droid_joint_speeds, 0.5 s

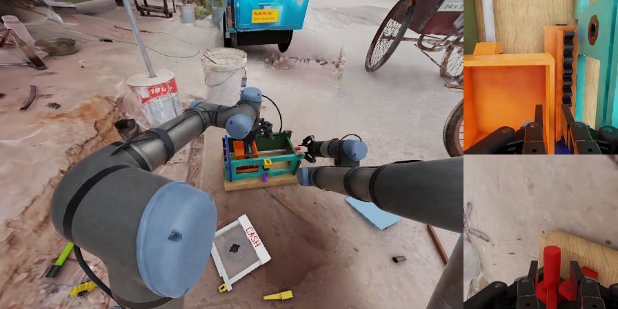R joints -86 -122 -110 7 104 85, 719 -320 103, 66 29 -69, -69 -12 -71, 34. L joints -107 -120 -75 -75 90 62, 615 -23 161, -2 0 -100, -99 -17 2, 20. Camera 94 4 750, 66 6 -75, 6 -100 -3

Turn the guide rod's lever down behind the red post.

[-0.01, 0.03, 0.86, -1.37, -0.07, 0.02, 0.61, 0.24, 0.21, 0.03, -0.24, 0.00, 0.24, 0.78]
